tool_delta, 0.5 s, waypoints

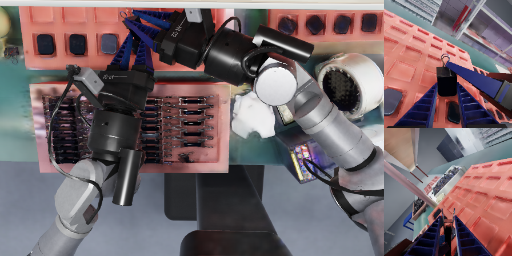R -109 572 79, -90 13 40, 39 65 66, 25. L -108 590 46, 17 28 94, 85 -52 0, 34. Camera 788, 0 97 -22, 100 0 0

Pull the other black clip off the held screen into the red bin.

R501500501500500500478 L501501500500500500486
